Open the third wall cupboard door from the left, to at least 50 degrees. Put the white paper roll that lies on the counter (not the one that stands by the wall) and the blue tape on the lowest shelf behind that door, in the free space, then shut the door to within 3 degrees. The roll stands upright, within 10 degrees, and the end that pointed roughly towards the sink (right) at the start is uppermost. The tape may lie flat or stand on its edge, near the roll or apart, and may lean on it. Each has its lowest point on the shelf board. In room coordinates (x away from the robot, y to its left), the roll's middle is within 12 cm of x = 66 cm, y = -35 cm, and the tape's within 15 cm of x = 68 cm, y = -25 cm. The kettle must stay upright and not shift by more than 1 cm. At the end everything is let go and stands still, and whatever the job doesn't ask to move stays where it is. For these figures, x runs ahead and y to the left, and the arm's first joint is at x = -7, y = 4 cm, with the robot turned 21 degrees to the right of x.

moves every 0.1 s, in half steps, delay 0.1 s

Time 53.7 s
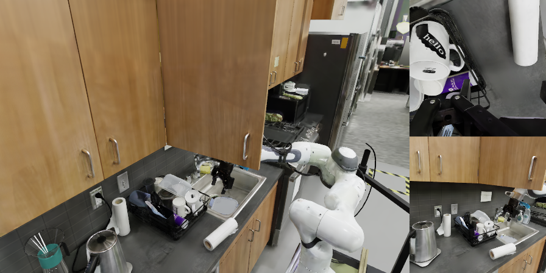C524 R516704508471594483557503418084e651652489

R540622393516468502500
R533602395517472500500
R525584401515476499500
R515554418513484500500
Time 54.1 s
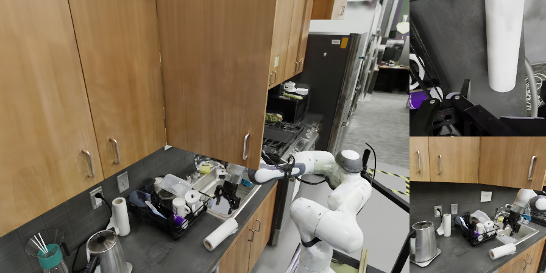C524 R522723494477596484569505427084e656653486

R507534434512488502500e510470484
R502512458509494505500e510472484
R499500474506498506500
R499494485506502506500
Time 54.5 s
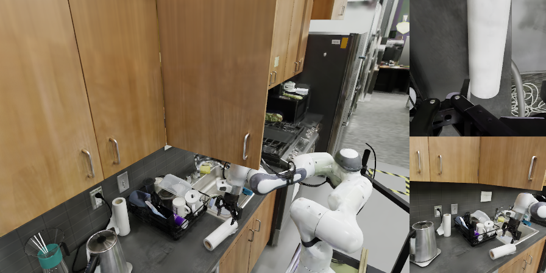C524 R524728487480597486573505432084e656651486

R496494488504502508500
R497492486503502510500
R495492485501502509500
R497492486502502507500
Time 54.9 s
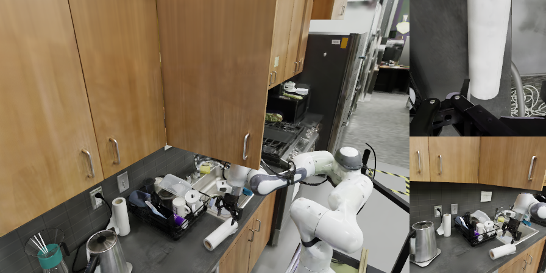C524 R523727487479597487573507432084e656650485

R499494491
R499496496
R498496499
R497496501
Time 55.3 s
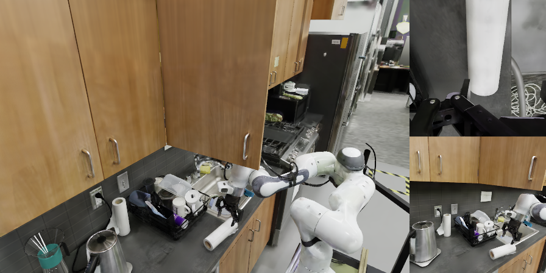C524 R524727485477597488572509432084e657649484

R497496501
R497498501
R497498501
R497498501
R497498501
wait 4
R496512505
R492526510
R488554517
R482580521497498501500
